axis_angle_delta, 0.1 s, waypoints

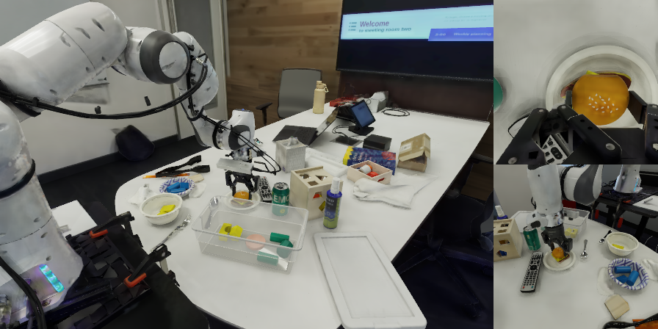R 654 79 38, -10 -4 -99, -33 94 0, 68. Camera 13 -581 631, 64 63 -44, 69 -72 -2

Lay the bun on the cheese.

position: -0.2 0.1 0.2; rotation: 0.30 0.73 0.62 0.5; gripper: 2.8
